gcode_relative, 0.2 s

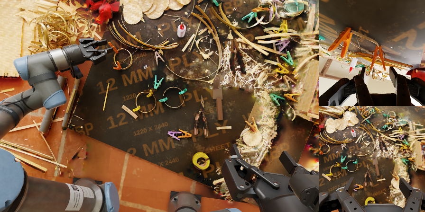R 374 -287 422, 48 -1 -88, -1 -100 1, 88. L 666 174 65, 50 -71 -50, 65 69 -32, 50. Camera 438 -109 763, 0 6 -100, 11 -99 -6

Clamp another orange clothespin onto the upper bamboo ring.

T1 G91 G1 X0.0 Y0.0 Z0.0 A0.0 B0.0 C0.0 S87.6
T2 G91 G1 X-8.8 Y12.3 Z30.8 A0.0 B0.0 C0.0 S49.9
